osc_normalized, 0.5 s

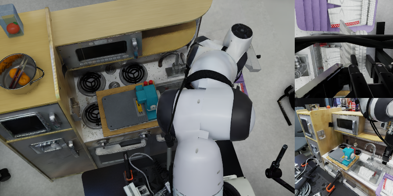R 561 -279 225, 1 0 -100, -100 -1 -1, 17. Camera -21 131 1462, 41 -8 -91, -19 -98 0

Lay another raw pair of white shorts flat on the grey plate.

[0.171, 0.711, 0.327, 0.000, -0.016, 0.044, 1.00]
